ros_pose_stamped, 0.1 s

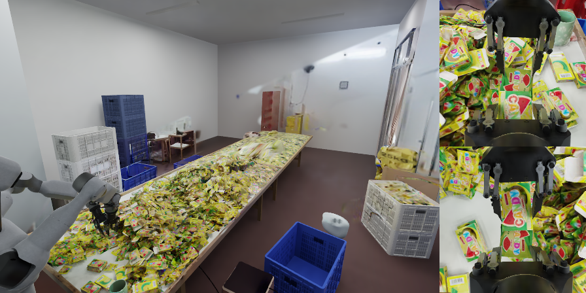R 508 64 175, 2 17 -99, 100 -4 2, 47. L 514 119 159, 0 -64 -77, -100 0 0, 55. Camera -165 -1129 1059, 83 50 -26, 52 -86 0
right_pose: {position: {x: 0.5081, y: 0.0639, z: 0.1752}, orientation: {x: -0.719, y: -0.689, z: -0.067, w: 0.054}}
right_gripper: {position: 0.0469}
left_pose: {position: {x: 0.5144, y: 0.1194, z: 0.1586}, orientation: {x: 0.664, y: -0.666, z: 0.240, w: 0.241}}
left_gripper: {position: 0.0549}

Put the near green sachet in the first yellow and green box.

right_pose: {position: {x: 0.5131, y: 0.0784, z: 0.1712}, orientation: {x: -0.691, y: -0.716, z: -0.066, w: 0.072}}
right_gripper: {position: 0.0016}
left_pose: {position: {x: 0.5144, y: 0.1194, z: 0.1586}, orientation: {x: 0.665, y: -0.665, z: 0.240, w: 0.241}}
left_gripper: {position: 0.0133}
